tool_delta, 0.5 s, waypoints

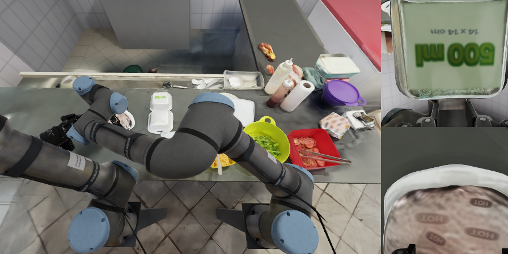R -396 730 396, -1 100 0, 64 1 -77, 81. L -459 573 345, 77 -3 63, -63 0 77, 35. Camera 762, 0 89 46, 100 0 0

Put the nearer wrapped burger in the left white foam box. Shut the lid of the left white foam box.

R500501503500500500501 L500500500500500500499
